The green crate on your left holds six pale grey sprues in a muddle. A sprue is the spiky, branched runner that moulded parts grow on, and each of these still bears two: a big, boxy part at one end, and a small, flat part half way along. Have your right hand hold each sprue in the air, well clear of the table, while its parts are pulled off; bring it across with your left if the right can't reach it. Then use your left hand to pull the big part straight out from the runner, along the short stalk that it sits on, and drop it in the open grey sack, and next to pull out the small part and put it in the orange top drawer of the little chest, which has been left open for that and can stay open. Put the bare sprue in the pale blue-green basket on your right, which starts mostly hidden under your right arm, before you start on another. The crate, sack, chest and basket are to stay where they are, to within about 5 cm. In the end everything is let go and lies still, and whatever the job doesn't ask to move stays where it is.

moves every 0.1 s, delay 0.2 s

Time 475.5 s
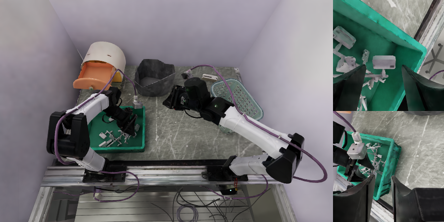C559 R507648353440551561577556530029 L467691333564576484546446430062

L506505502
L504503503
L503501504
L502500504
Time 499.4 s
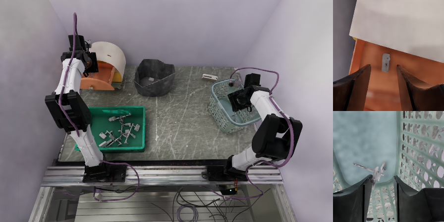C559 R609686369506591542592479532037 L403662412476573564597512523045

R498452498501502500500 L512458482498504498500
R498437500506504500500 L518444482501508497500
R486433496509509500500 L536443476505518495500
R474432492512513502500 L550440470508526493500
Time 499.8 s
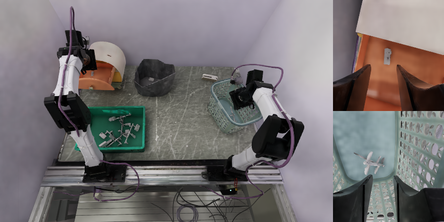C559 R610677370506591541592479532037 L404653410478573565597511521045

R451441484510516505500 L566444460511534492500
R432450480508516508500 L577448454513539491500
R419460478504517511500 L572464455510537492500
R415466478502518513500 L562474463509533493500
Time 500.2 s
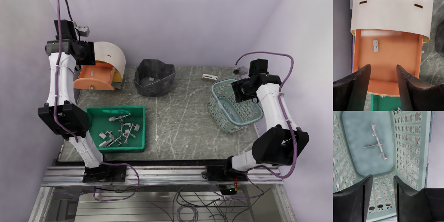C559 R601661369509587548595478523037 L415637401495568573600505502045

R414468480501520513500 L543488478506523495500
R415470481500521513500 L529500487502515496500
R415476483499521514500 L518504496501509497500
R415480484498521514500 L511503500500506498500
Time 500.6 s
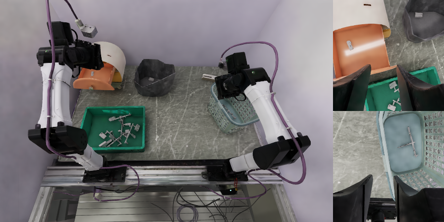C559 R572650364502586551598488517037 L431627389520560577597500475045

R415486485499522515500 L508501501501504499500
R414489486500522515500 L507499501502503499500
R414499484500522515500 L507499501501503499500
R414505482500522515500 L507499501501503499500
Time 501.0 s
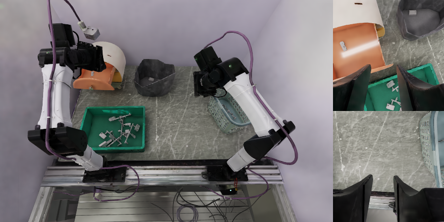C559 R539643360494587549600504505037 L433628388524560576596499471045

R415510480500522515500 L506499502
R415511480500522515500 L504499502
R414513482501521515500 L501499502
R413514483501520515500
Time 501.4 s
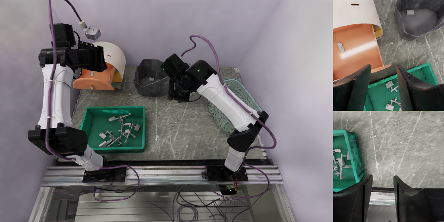C559 R514647354490588547599514494037 L434628388526560575595498469045

R415525485502517515500
R417533486503515515500
R430548484503512512500
R435554486505510512500
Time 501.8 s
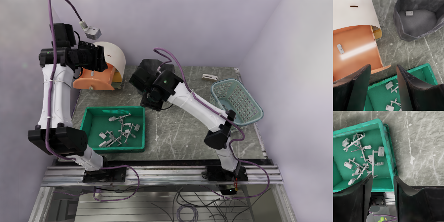C559 R486654348485587547595526482037 L434627389527560576595498468045

R448563484504508508500
R458569482503507505500
R468564484503505502500
R476556486503504500500
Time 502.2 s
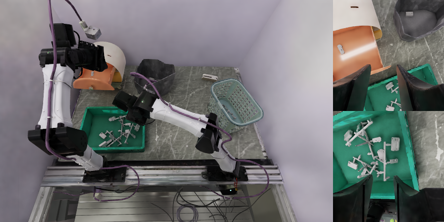C559 R468676339484587547592530477037 L434627389527559576595498468045

R483531493503503501500
R489513499504504502500
R495502502504504503500
R497498503504503502500
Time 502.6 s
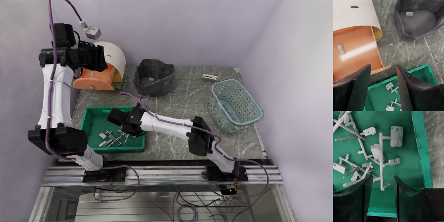C559 R463691335486588546593528476037 L434627389527559576595498468045

R499498502504503502500
R500498501504502501500
R501499501503502500500
R500496499
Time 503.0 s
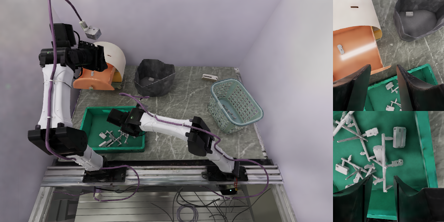C559 R462691336485587547592530475037 L434627389527559576595498468045

R499494499
R499494500
R499494500
R499495500
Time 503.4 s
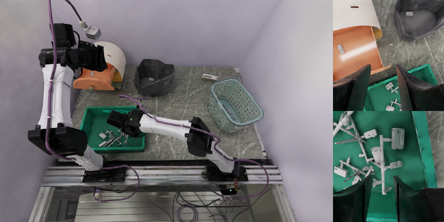C559 R462692336486586549592530474037 L434627389527559576595498468045

R499495500
R493498505501499505508
R486501509502498508508
R488511512502499507506
R494520514501499503500
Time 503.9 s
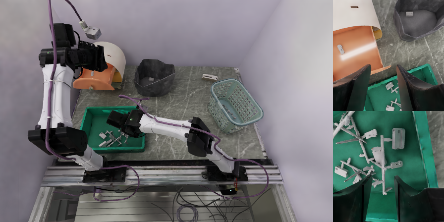C559 R462692336485585550591531474042 L434627389527559576595498468045

R498522514
R500524516
R502526515499499498500
R504526512498499496500
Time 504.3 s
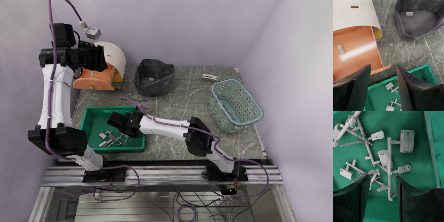C559 R459695338481584551590536474045 L434627389527559576595498468045

R503525507498498496500
R503525504498498495500
R503523503498497496500
R503521503498497496500
